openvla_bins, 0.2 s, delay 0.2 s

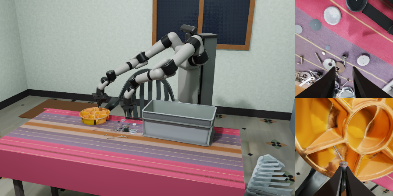R -353 58 2032, -14 94 30, -91 0 -41, 5. L -135 114 1907, -1 91 41, 96 -11 27, 24. Camera 835, 0 -94 -34

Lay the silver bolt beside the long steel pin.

127 127 127 127 128 130 0 128 131 129 125 126 127 72
